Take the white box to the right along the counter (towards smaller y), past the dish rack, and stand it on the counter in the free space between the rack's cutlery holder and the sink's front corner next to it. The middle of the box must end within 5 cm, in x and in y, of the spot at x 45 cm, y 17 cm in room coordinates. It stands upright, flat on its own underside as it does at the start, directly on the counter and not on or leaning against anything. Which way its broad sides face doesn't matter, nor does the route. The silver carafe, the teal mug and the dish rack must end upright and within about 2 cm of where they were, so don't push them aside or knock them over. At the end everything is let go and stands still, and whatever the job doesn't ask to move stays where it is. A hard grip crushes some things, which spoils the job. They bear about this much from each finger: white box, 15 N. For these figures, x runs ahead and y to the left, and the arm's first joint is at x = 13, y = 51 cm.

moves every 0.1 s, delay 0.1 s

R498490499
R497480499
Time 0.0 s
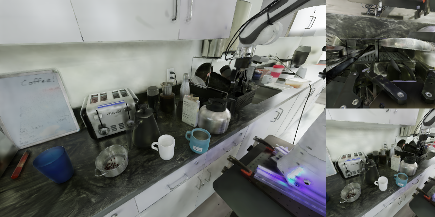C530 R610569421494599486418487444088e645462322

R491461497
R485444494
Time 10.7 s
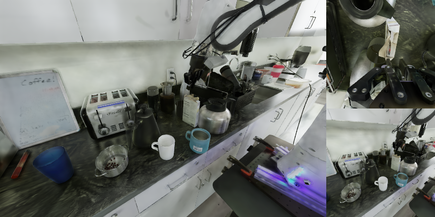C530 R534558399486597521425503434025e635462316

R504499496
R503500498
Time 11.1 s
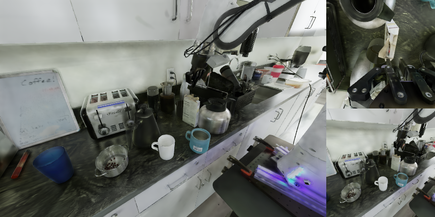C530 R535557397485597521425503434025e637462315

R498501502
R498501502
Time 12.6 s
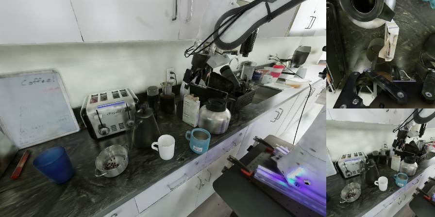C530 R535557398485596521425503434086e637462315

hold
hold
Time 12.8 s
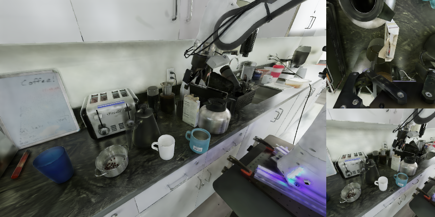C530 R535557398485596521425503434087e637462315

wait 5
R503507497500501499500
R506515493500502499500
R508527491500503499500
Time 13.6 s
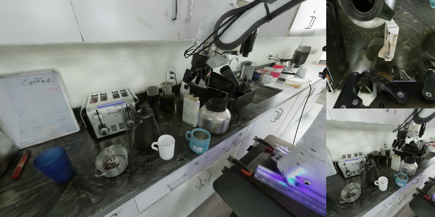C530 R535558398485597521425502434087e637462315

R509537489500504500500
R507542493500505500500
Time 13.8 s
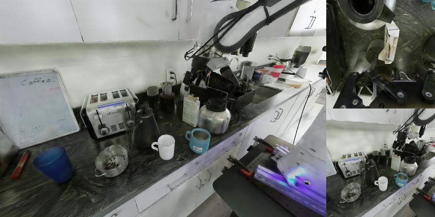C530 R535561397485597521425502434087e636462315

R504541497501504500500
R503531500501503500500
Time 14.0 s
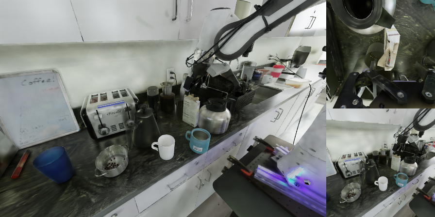C530 R536567396485597520424502435087e635462316

R502526503501503499500
R501522504502503499500
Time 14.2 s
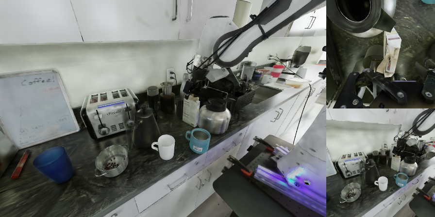C530 R536571396484597520424501435087e634462318

R501520504502503499500
R501518503502502499500
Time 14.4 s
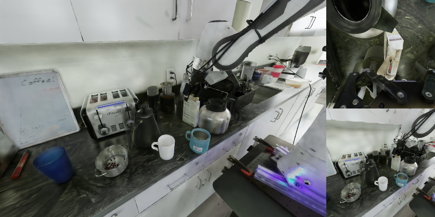C530 R535574396484597520424501435087e632462320

R502515502502502499500
R503513502502502499500
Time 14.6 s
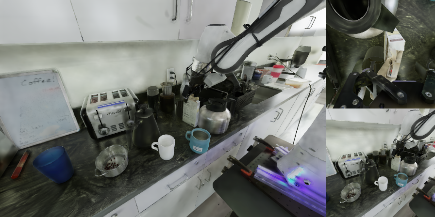C530 R535576397484597520424501435087e631462322

R503512501502502499500
R503512501502502499500
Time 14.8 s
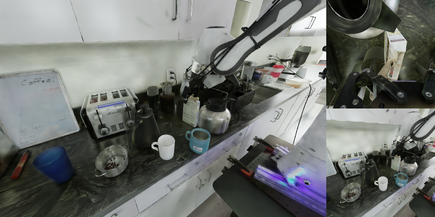C530 R535578397484597520424501435087e630462323

R503512501502503499500
R503511500502503499500
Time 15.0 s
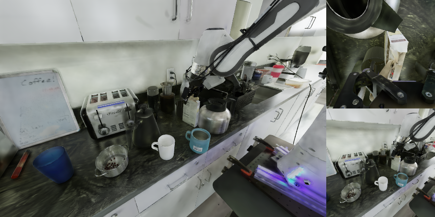C530 R535579398484597520424501435087e630463324

R503508499502502499500
R504506499
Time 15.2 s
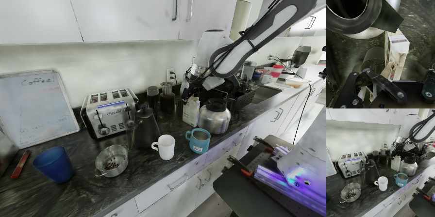C530 R534580398485597520424501435087e629463325

R504504499
R504503499502502499500
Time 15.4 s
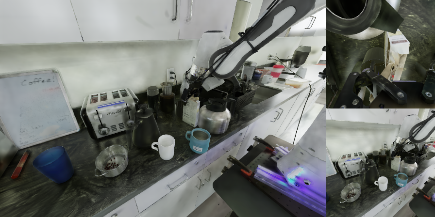C530 R534581398485597520424501435087e629463325

R504503499502502499500
R504503499
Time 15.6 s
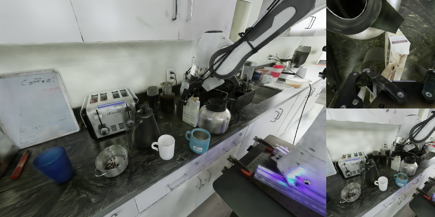C530 R534581398485597520424501435087e629463325

R503502499
R503500499
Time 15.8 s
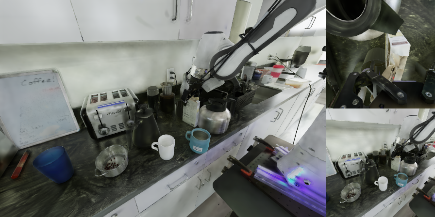C530 R535582398486597521423502436087e628463325

R502499500
R501498500
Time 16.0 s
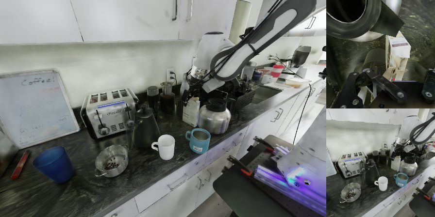C530 R535582398486597521423503437087e628463325

R501498500
R501498500
R501498500
R501498500
R501498500
R501498500
R501498500
R501498500500500500460
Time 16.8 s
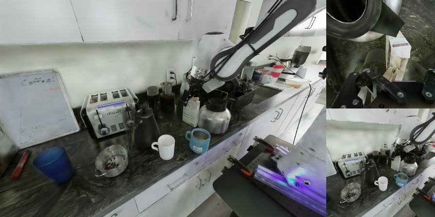C530 R535582398486597521423503437087e628463325

R501498500500500500460
R501498500500500500460
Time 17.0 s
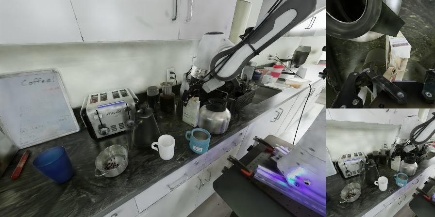C530 R535582398486597521423503437080e628463325

R501498499500500500460
R501499499500500500467
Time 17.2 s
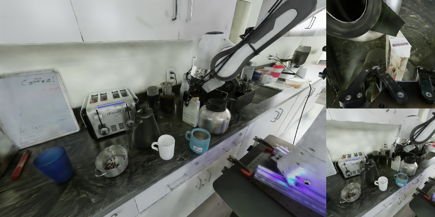C530 R535582398486597522423503437052e629463325

R501500499500500500478
R501501499500500500487
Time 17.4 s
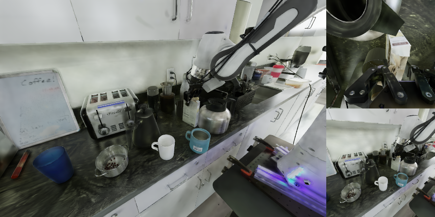C530 R535581398486597522423503437032e629463324

R501501499
R501501499
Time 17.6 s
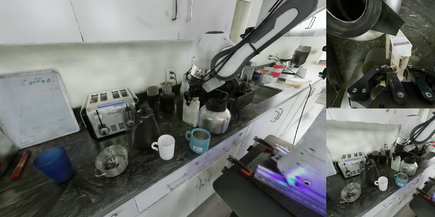C530 R535581398486597522423503437025e629463324

R501501499
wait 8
R498492499
R497482498
R494464497
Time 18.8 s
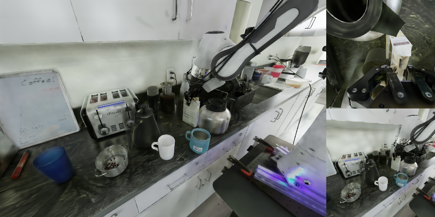C530 R535581398486596522423503437025e629463324

R492448496
R490438495
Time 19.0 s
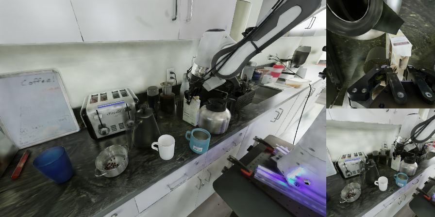C530 R536578398486596523422504437025e630462322

R489434494
R490445495
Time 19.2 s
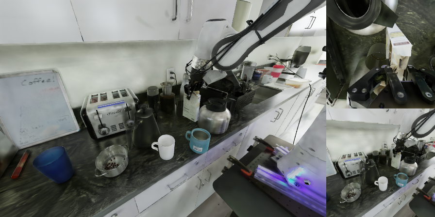C530 R535569398486596524421504438025e633462319

R491458495497497500500
R492475497497497500500
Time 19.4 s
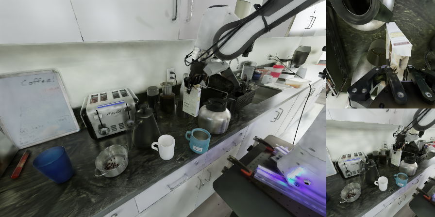C530 R534561398486596525421505439025e635462316

R492487497496497500500
R492493498496497500500
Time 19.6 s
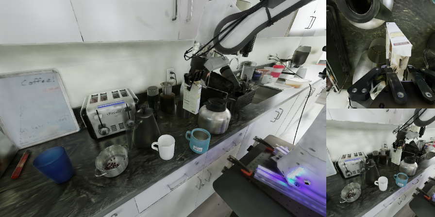C530 R534558397487596525421505439025e636462314

R493495498496497500500
R492495498496497500500
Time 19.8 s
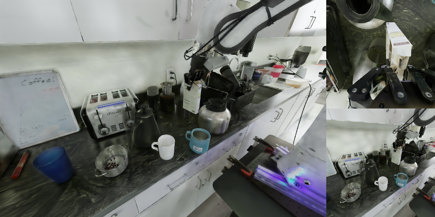C530 R534558397487596525421505439025e636462314

R492495498496497501500
R492495499497497501500
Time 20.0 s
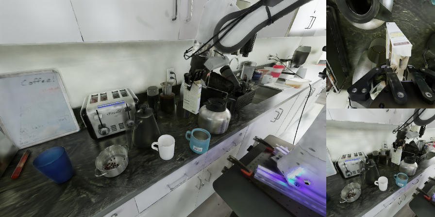C530 R534557397487596524421504438025e636462314

R494497500
R496500501
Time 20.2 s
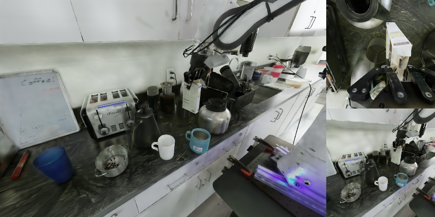C530 R533556397486596523422503437025e636462314

R497503501
R497504501
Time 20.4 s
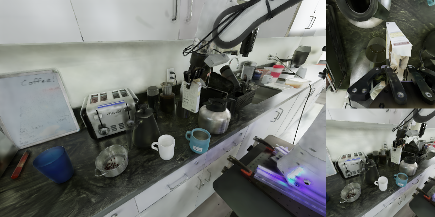C530 R533556397485596522423503437025e636462315

R498504501
R498502501
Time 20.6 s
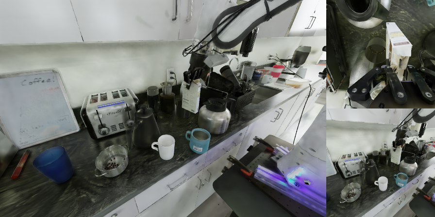C530 R533556397486597522423503436025e636462315

hold
hold
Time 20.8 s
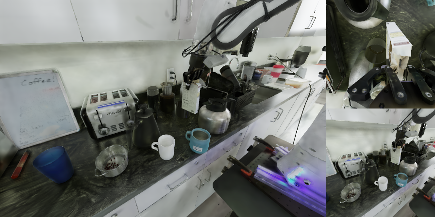C530 R532557397486597521423503436025e636462316

hold
hold
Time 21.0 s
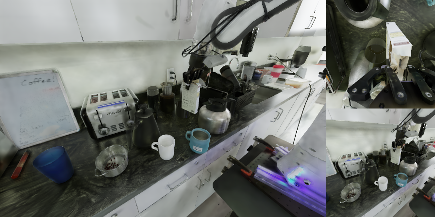C530 R532557397486597521423502436025e635462316

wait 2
R500488499
R500478498
R501458496
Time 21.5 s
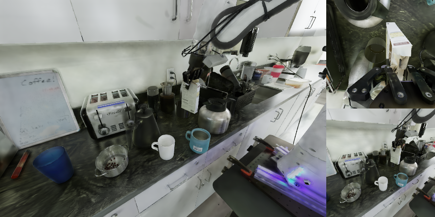C530 R532556397485597521423502436025e635462316

R504442492
R515429489
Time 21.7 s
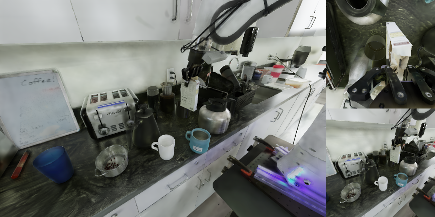C530 R531551397485597521423502436025e636462316

R525423486
R544431489501501499500
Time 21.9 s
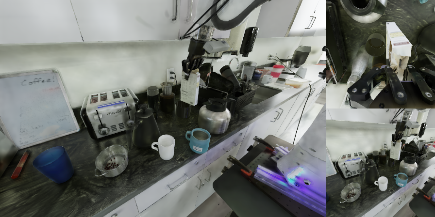C530 R531541397485597521423502436025e638462313

R558441493501502499500
R562459497
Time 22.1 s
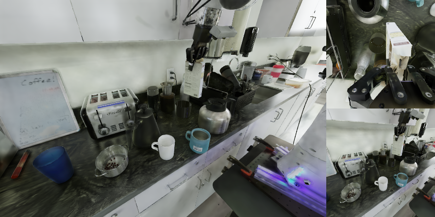C530 R536530396485597521423502437025e642463310

R561472500500502500500
R557482501
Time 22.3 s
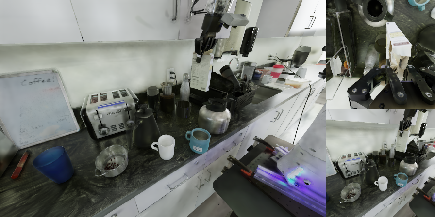C530 R544523396485597522422502437025e646464305

R543493499500502499500
R543495500
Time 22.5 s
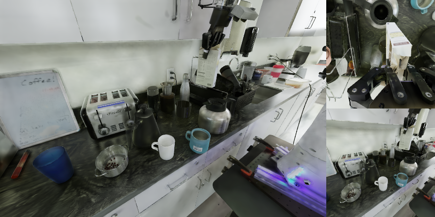C530 R551519398485597521422502438025e650465303

R545495500501503499500
R552493503501503499500
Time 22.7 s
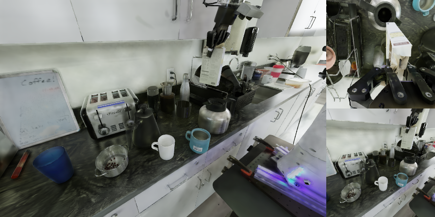C530 R556518398485597521422501438025e652465301

R546494502502502499500
R548494502502502499500
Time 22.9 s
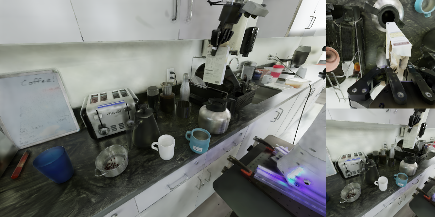C530 R561517400485597521421501439025e654466300

R550494503502503498500
R555494505502503498500
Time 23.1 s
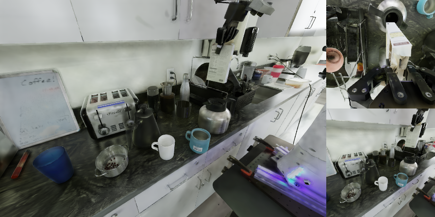C530 R566515401484597520421500439025e656467298

R547496504502503498500
R549497505503503497500
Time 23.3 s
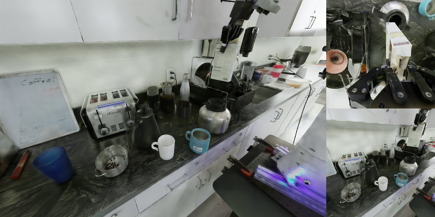C530 R572514402484597520420499440025e657468296

R551498506503503497500
R556497508503503496500
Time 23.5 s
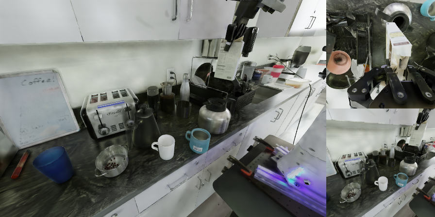C530 R577513403483597520420499440025e659469295

R548498506503503496500
R549499506503502496500
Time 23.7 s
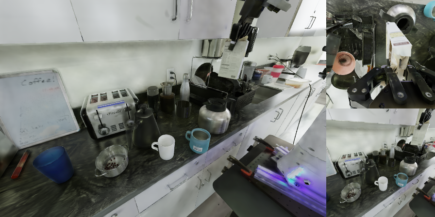C530 R583512405484597520419499441025e660469294

R550500507503502496500
R555500509503502496500
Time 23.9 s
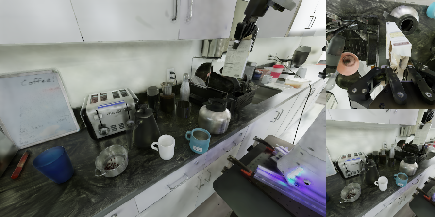C530 R587512407484597520419499441025e660470293

R547500506503503497500
R547501506503503497500
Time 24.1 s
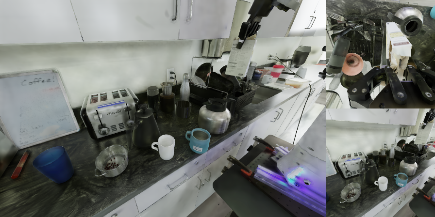C530 R595511410484596521419499442025e661471292

R549501507503503496500
R554502509502502496500
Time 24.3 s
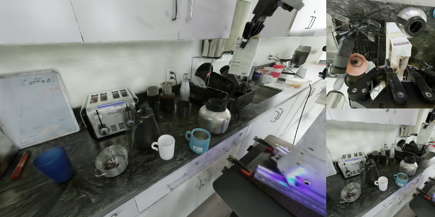C530 R600511412483596521418499442025e662471292

R545502505502502496500
R545502506502502496500
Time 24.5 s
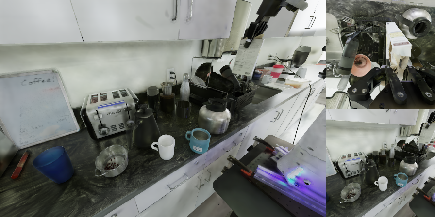C530 R606511414484596522418499443025e662471291

R547500507502502496500
R551500510502502496500
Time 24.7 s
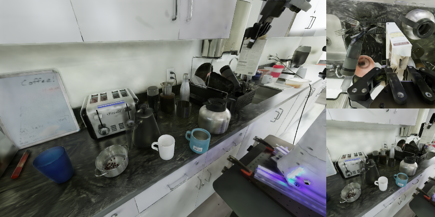C530 R611512416484596522418499443025e663471291

R543498507502502496500
R544497508502502496500
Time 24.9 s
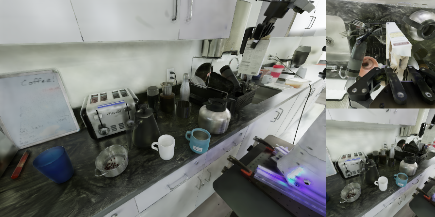C530 R616512417484596522418499443025e663471291

R545497510502502496500
R550497513502503496500
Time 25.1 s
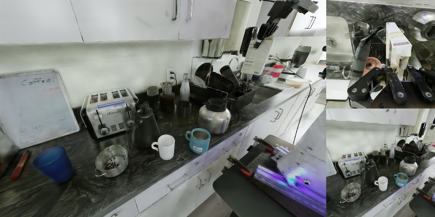C530 R622512420483596522417499444025e664472291

R542498510501503496500
R543498512501503495500
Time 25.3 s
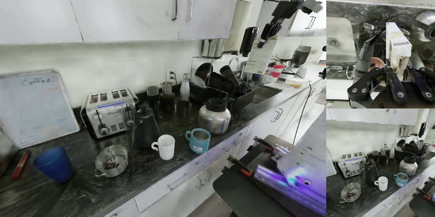C530 R628512421483596523417499444025e664472291

R544498515501502495500
R549499519500502494500
